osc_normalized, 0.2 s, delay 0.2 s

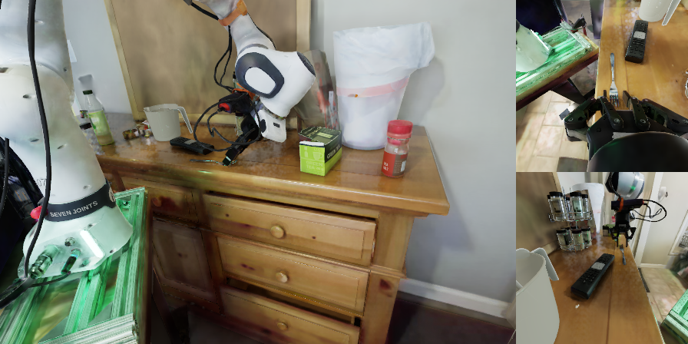R 355 141 22, -51 42 -75, 65 76 -1, 40. Camera 227 -579 348, 25 85 -46, 94 -32 -8

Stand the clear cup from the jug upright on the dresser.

[-0.058, 0.161, 0.210, -0.059, -0.075, 0.087, -0.82]
